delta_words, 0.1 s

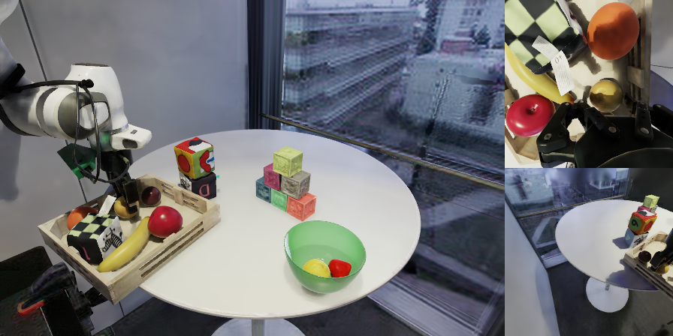R -324 446 624, 0 100 -1, -68 0 74, 71. Camera 483, 0 48 88, 100 0 0

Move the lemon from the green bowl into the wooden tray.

R right 7 up 32 near 3 tipaway 0 close 1
